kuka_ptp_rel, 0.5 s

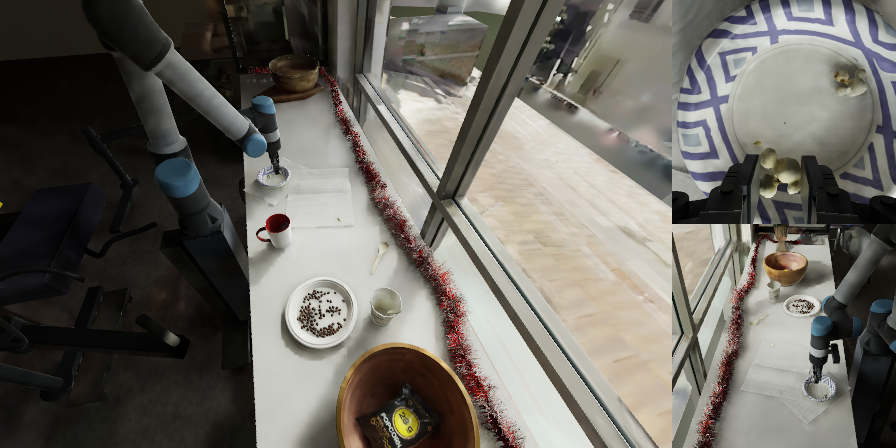R joints -162 -83 143 -151 -90 -165, 288 234 81, 0 0 -100, -5 100 0, 21. Camera 319 -729 836, 15 62 -77, 97 -23 0

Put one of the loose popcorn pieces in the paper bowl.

PTP_REL {A1 -0.35, A2 4.85, A3 1.11, A4 -5.95, A5 0.00, A6 -0.38}
GRIP(21.5)
